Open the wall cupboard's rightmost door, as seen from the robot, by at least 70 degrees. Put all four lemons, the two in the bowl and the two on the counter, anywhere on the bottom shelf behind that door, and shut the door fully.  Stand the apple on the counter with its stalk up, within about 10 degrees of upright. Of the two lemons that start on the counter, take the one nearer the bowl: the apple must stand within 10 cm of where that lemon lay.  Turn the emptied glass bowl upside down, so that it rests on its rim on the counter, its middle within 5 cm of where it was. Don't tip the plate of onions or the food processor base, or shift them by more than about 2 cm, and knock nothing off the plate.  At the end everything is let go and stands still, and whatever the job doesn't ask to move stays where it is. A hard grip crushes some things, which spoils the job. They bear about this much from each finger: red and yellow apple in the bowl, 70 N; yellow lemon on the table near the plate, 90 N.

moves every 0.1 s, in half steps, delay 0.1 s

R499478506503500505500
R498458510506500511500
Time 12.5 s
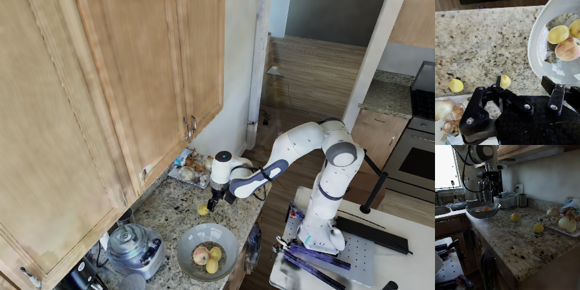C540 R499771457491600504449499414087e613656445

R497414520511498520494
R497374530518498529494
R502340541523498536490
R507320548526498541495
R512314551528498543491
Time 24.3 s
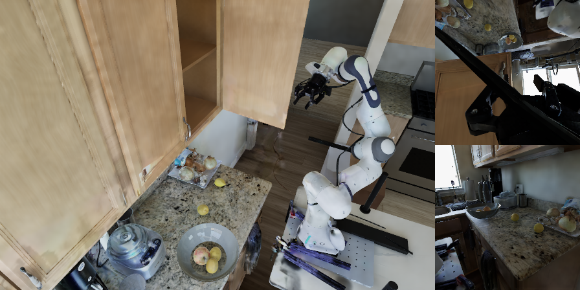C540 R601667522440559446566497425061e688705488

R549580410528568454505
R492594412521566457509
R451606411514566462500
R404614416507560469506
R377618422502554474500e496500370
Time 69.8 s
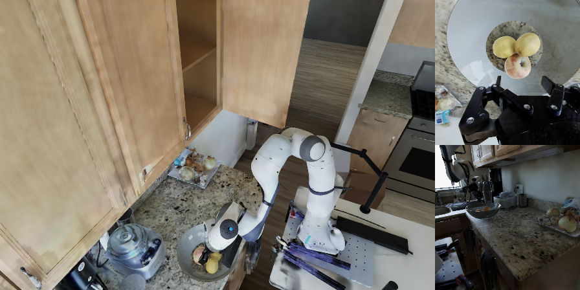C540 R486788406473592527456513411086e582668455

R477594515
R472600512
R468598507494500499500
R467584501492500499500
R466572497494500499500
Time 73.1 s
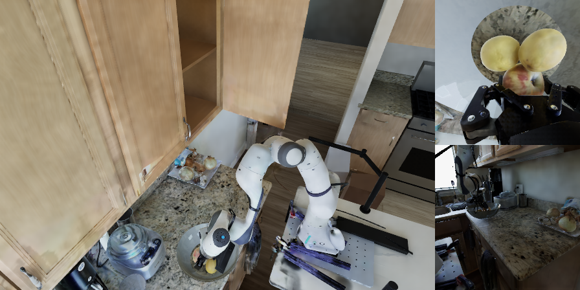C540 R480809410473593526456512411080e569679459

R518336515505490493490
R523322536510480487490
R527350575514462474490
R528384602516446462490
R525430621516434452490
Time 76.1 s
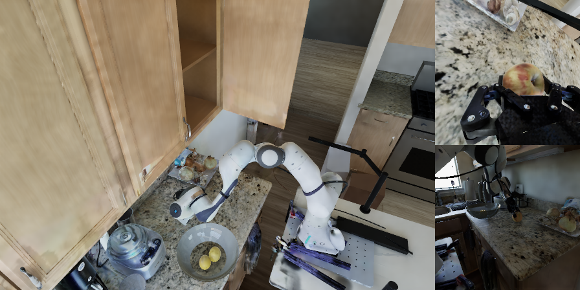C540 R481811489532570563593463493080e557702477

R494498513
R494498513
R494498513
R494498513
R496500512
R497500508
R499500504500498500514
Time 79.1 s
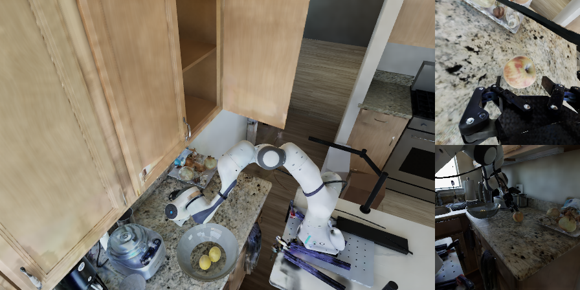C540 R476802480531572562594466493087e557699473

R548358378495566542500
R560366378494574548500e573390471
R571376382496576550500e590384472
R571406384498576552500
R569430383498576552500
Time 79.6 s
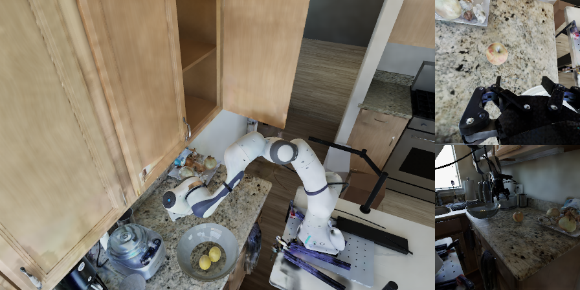C540 R482779455532583545590489457087e565685467

R565464385498576552500
R561486386498576552500
R554508389498574550500
R550520390498574550500
R547530392496574550500
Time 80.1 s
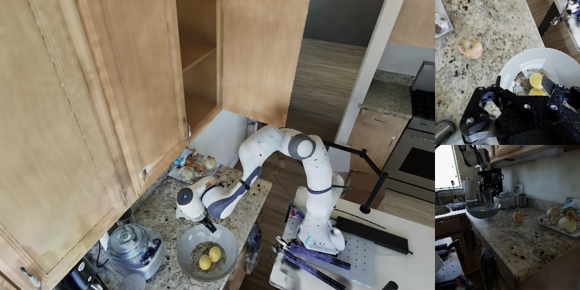C540 R489774431520594529561511422087e578672462

R545534392496574550500
R541550407499570546500
R537566419499564542500
R526570451499546530500
R513568482501528520500e497500479
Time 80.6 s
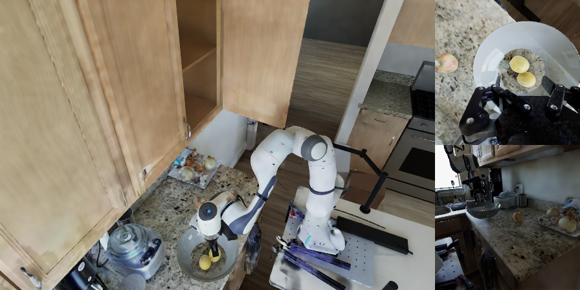C540 R496784411503598520520519404087e585666455

R500544502502516512500e496502487
R493520507503508509500
R489502502503504507500
R490494496503502507500
R490494496503502507500
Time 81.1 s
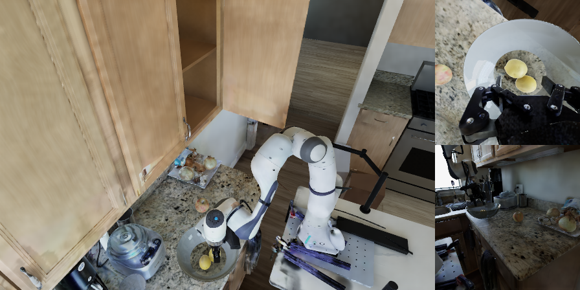C540 R498792410500598520510519402087e584666454

R490494496503502507500
R492494499
R496494499
R498494502
R498496502
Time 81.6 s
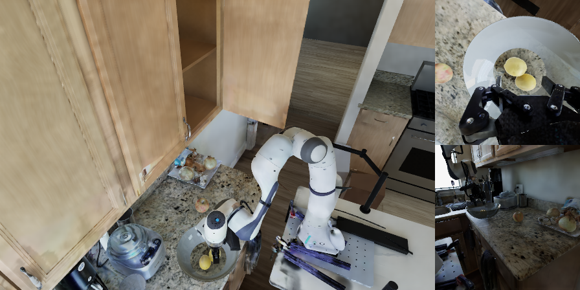C540 R497792409498598520509521403087e584666453

hold
hold
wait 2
R505524505500494498500
R508544511500488498500
R510574516498484498500
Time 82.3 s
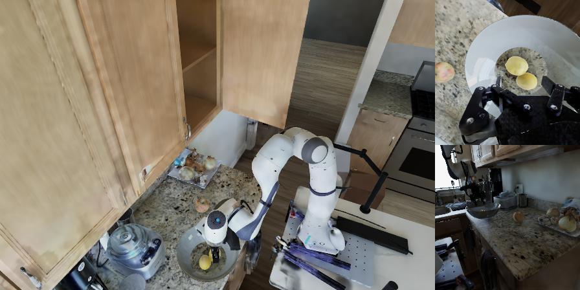C540 R496792410497598522510522403087e584666453

R510598516496484497500
R508604513495490495500
R505602509495494495500
R502582500495498495500
R499564496494500497500
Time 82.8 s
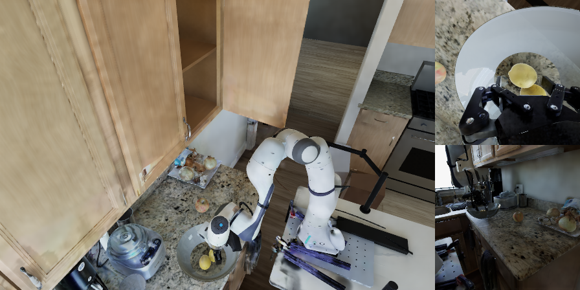C540 R498806415495597523517523404087e578670456

R497540491
R493520491
R493510491
R491504491
R491504491
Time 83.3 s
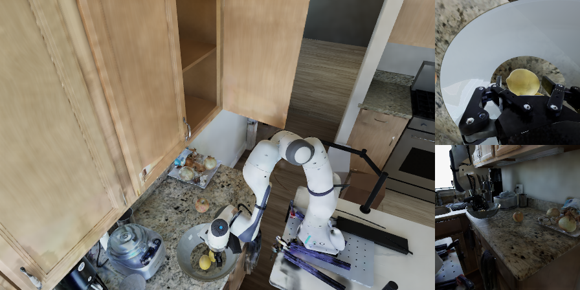C540 R498812416496598521517522404087e574673458

R491504491
R493506493498500500460
R495506495498500500460
R498506498498500498460
R500504498498500498460
R502504500500500498460
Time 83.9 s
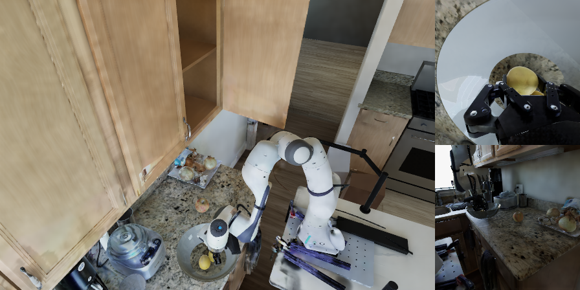C540 R497812415495598521517521404065e574674458

R504504501500500498460
R504504501500500498460
R504504501
R504504501
R504504501
R504504501
R504504501
R504504501
R504504501
R504504501
R504504501
R504504501
R504504501
R504504501
R504482499
R504460499
R505416497
R507374495
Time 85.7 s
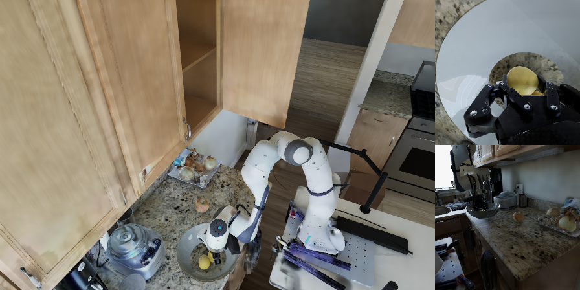C540 R497811414496598520517520404065e575673458

R505336507
R507316517505498505490
R519314549508502511490
R529322575509506518490
R540340618514510525490
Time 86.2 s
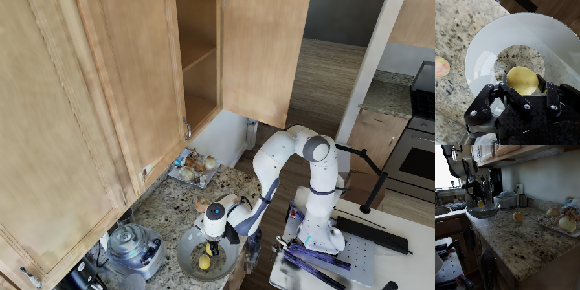C540 R495785411496599513515514402065e590664452

R547358649519514533490e745474296
R546362669522518542490
R546358671519520548490
R547356661513520547490
R549360653509520546490
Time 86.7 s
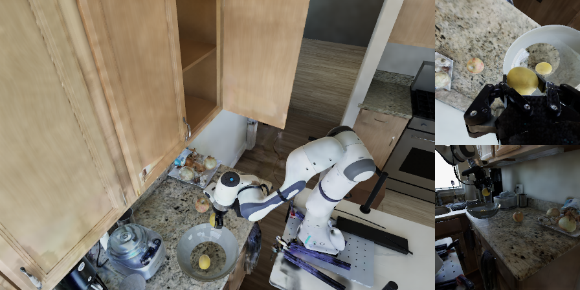C540 R499761434483597518501519402065e622658428

R548364645507520544490
R547368641505518543490
R542370634504518541490
R538370632504518541490
R533370627502516541490
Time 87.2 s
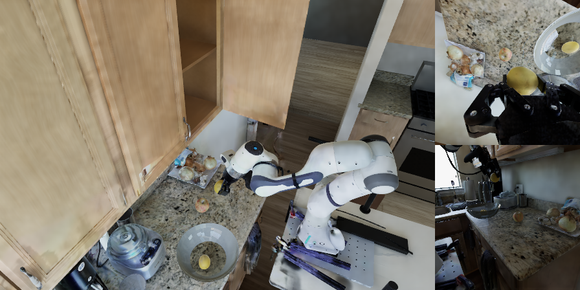C540 R504736461463590524483519403065e643662420

R527370626502516539490
R522368627502516539490
R518366628504516537490
R510360627504516537490
R504354626505516535490e497498504
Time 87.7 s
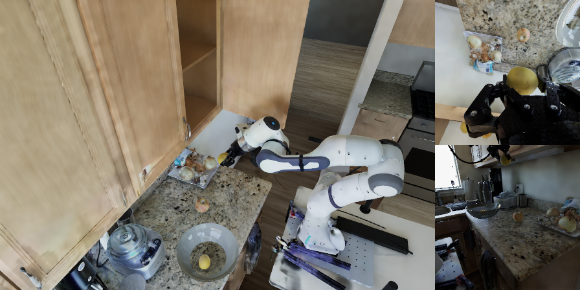C540 R508713485448580530467513406065e650665419

R498350625503516535490e488490514
R496350627503514535490
R490352630503514533490
R483356633505514531490
R452380634504512527490
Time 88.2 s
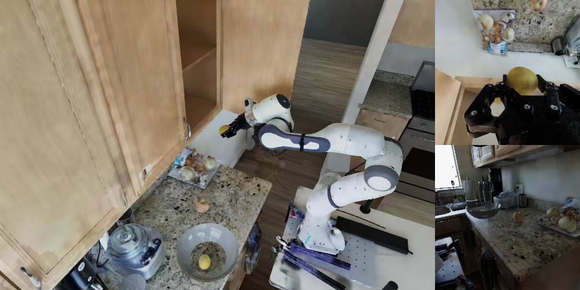C540 R509689508436568536454505411065e648663423

R424402634504510525490
R392442621503506519490
R369474611502502512490
R357496601503500509490
R351502596503498507490
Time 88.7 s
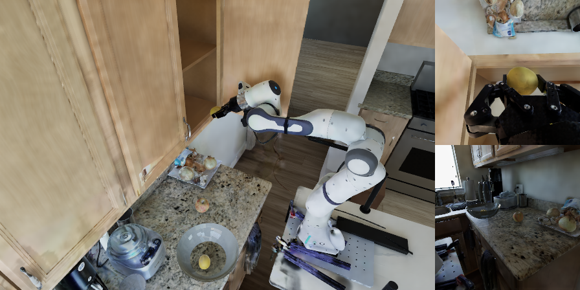C540 R493679531432561540449500414065e632657437

R354500592503500505490
R356496591505500505490
R378494580505502507490
R398494569505502507490
R429500550503502505490
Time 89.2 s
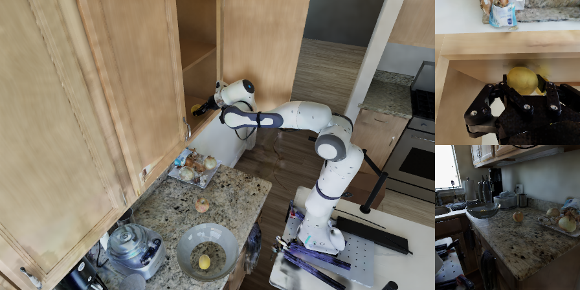C540 R471684543431560540449500414065e613656452

R452510533
R475510520
R488508510
R497506506
R499504504
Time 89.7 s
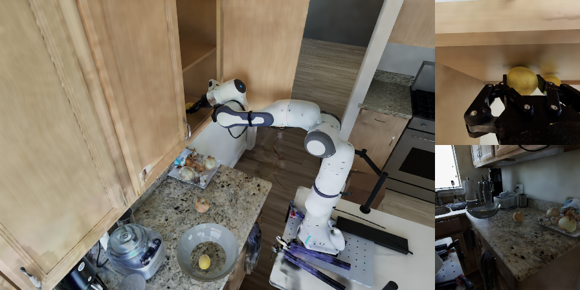C540 R463685548431559541449500414065e606658459

R501504504
R501504504
R501504504500500502514
R502504502500500502514
R502504502500500502514
R502502502500500502509
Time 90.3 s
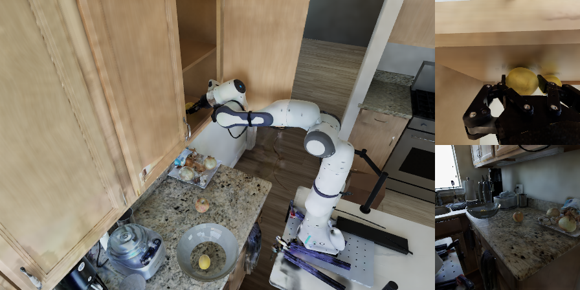C540 R463686549431559541449500414074e605658459

R504490501
R506484499
R507484497
R507486495
R507490493
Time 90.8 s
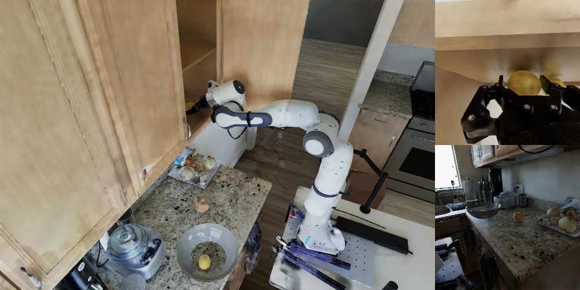C540 R463686550430559541449500414079e605659460

R505494495
R505500497
R505506497
R504508499
R502508498
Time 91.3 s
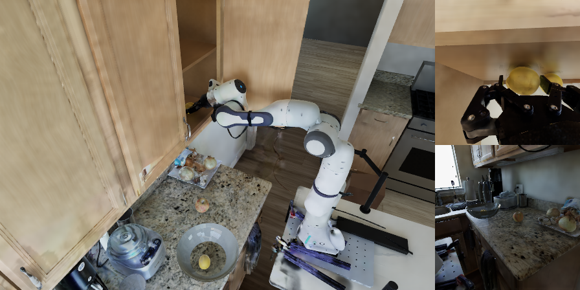C540 R463685549430558541449499414079e605658459

R502504498
hold
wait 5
R516488490
R531476481
R565462460
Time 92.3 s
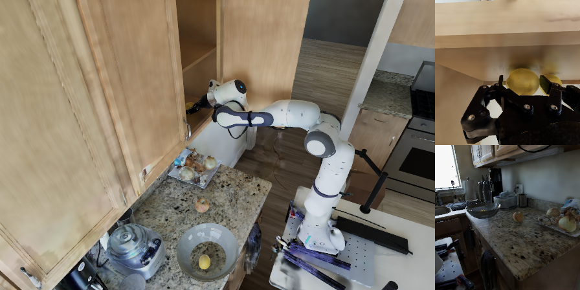C540 R464685548430558541449500414079e607658458

R596456442
R630466421
R657478405500500498500
R671494393501498496506
R678504386501498496506
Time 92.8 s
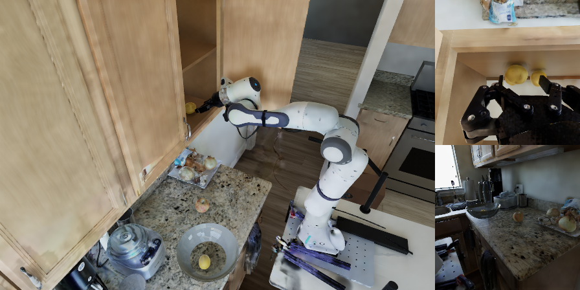C540 R480677538429558541450500414080e620656445

R660524371501490494507
R642542358501482492500
R595574347502470488500
R557596343505460483500
R522612346505454481500
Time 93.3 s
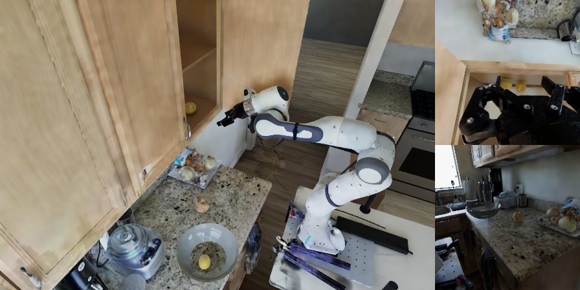C540 R505685511430563534461505408087e646661426

R501616350505450479500
R491616355506448477500
R486612358506448477500
R484610360506448477500
R480608359505448479500
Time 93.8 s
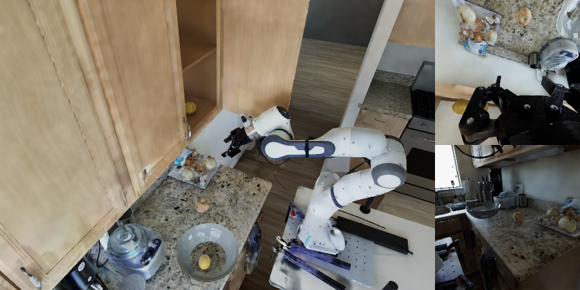C540 R505706485433572516490513401087e656664427

R476608358508446477500
R470612358508446475500
R461614360508444473500e441464568
R455618363508444473500e414458567
R448620368509442471500
